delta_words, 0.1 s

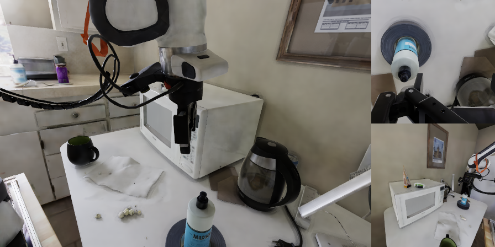R 23 206 388, 13 98 13, 15 -15 98, 89. Camera 502, 3 38 92, 100 -8 0

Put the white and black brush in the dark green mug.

R left 7 up 30 away 51 tipaway 4 cw 9 tipleft 8
